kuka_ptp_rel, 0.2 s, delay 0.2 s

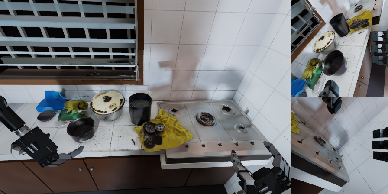R joints 96 -72 -122 -48 85 -126 -8, 391 -468 225, 94 1 -35, -2 100 -4, 114, tips -112 -40 144, -162 -174 131, -137 -196 131, -110 -215 122. L joints -90 -36 -128 100 -93 -136 -33, 457 443 220, 92 0 -39, -12 -95 -28, 114, tips -112 41 144, -162 175 129, -136 196 130, -109 216 121. Torso joints 137. Base. Camera 39 2 823, 79 0 -61, 1 -100 1

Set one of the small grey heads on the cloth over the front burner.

SET_base({forward 8.9, left 5.1, turn_left -0.20})
